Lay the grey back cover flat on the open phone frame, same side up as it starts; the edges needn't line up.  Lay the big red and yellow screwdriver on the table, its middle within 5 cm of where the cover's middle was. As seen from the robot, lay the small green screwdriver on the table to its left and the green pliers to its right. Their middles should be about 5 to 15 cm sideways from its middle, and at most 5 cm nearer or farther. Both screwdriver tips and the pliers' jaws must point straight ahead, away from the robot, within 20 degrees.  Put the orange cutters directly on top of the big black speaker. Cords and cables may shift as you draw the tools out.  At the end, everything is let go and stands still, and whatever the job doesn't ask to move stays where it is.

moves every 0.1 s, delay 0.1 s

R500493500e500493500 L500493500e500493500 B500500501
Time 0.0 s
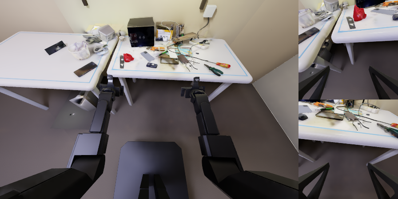C560 R577630349508552585599488497099e581607230 L441629351490552585599516501099e435607233

R502485500e501486500 L502485501e501486500
R502478500e501479500 L503478501e501480500
R501473500e501473500 L501473500e501474500
R500469500e500469500 L502469500e501470500
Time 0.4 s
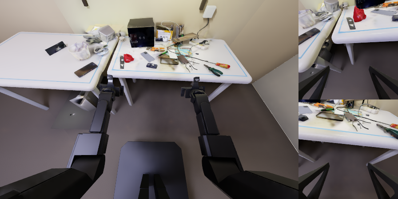C560 R577629349508552585599488497099e581607230 L441628351490552585599516501099e435606233

R501466500e500465500 L501465500e501466500
R501461501e500462500 L502462501e501462500
R500457501e500458500 L502458502e501458500
R501455502e500454500 L502457501e501454500
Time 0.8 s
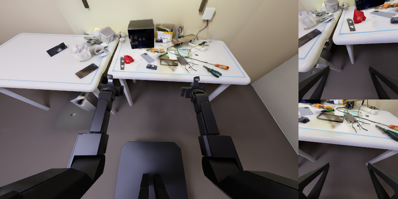C560 R569632351508553584599489498099e575610233 L435631353490553584599516502099e428610235

R501456502e500450500 L500456502e501450500
R501456502e499446500 L500456502e502446499
R500455502e498442500 L501456503e504443499
R500454503e497439500 L501456503e505439499
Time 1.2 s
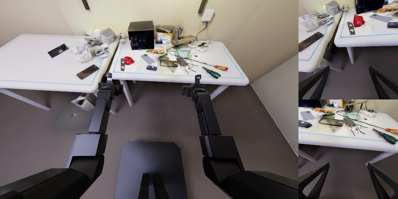C560 R569626353508554584599489498099e575608235 L434625354490554584599516502099e426607237

R500454503e495435499 L500454503e506435499
R501461504e494438499 L500461503e507439499
R500467504e493442499 L500468504e508442498
R500466503e493438499 L501468503e509439498
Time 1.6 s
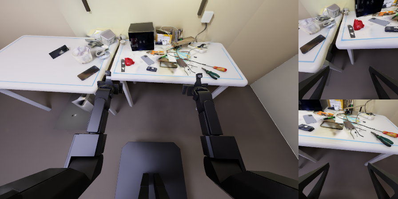C560 R573622352508553585599488498099e581607235 L438621353490553584599516502099e431606236

R501469503e493441499 L501470502e509441498
R500465503e493437499 L501466503e509438498
R501468503e493440499 L501470502e509440498
R500464504e493436499 L501465503e509436498
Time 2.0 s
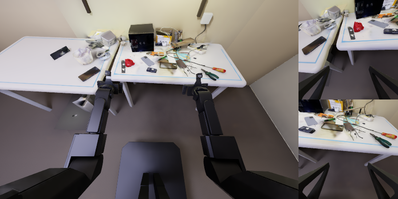C560 R575623350509553584599488497099e581607232 L439621352491553584599516501099e431606236

R501467503e493439499 L501469502e509439498
R500469504e493442499 L501472503e509442498
R501466503e493438499 L500468503e509439498
R501469502e493441499 L500470502e509441498
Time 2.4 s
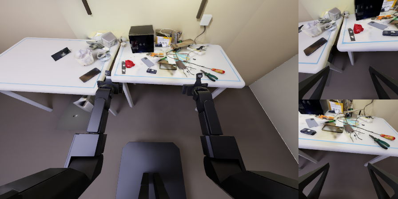C560 R574622348509553584599488497099e580607230 L439621351491552585599516501099e430606234

R501465503e493437499 L500466502e509438498
R501469503e493440499 L500470502e509441498
R501469503e493441499 L500471503e509442498
R501472503e493444499 L500474502e509444498
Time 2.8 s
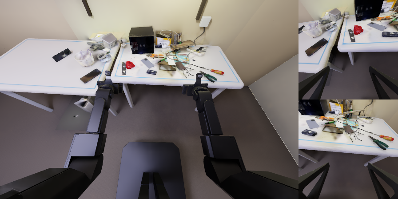C560 R574622350508553584599488497099e581606233 L439620352490552585599516502099e431606235

R501475503e493447499 L500476502e509448498
R501479502e493450499 L500480501e509450498
R501482501e493453499 L501481501e509453498
R501483501e494455499 L501482500e508456498
